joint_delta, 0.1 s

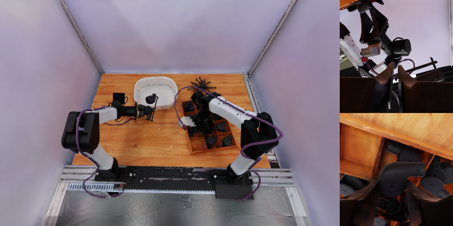R joints 30 99 71 -64 -20 -88, 245 -138 79, -20 28 -94, 88 46 -5, 40. L joints -2 97 46 -2 69 -108, 315 120 159, 17 -94 -29, 94 7 32, 3. Camera -110 -2 853, 51 3 -86, 2 -100 -2

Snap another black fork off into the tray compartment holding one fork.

R499499500507496503460 L500500500500500500497
